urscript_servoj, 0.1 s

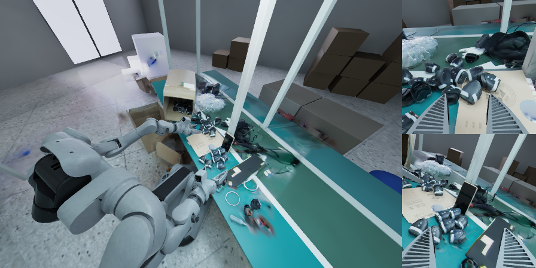R joints -156 5 4 -166 -21 -23 16, 356 -255 186, 92 1 -40, 14 -94 31, 119. L joints 68 28 28 -116 -41 56 18, 655 41 110, 78 -33 -53, -44 -90 -8, 71. Camera -2 -358 871, 59 33 -73, 50 -87 1
servoj([-2.7286, 0.0902, 0.0773, -2.9033, -0.3741, -0.4063, 0.2848]) # right
rq_move(3) # right
servoj([1.1787, 0.4958, 0.4864, -2.0168, -0.7230, 0.9794, 0.3143]) # left
rq_move(104) # left

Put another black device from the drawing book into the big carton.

servoj([1.1739, 0.4978, 0.4975, -2.0153, -0.7142, 0.9722, 0.3106]) # left
rq_move(100) # left
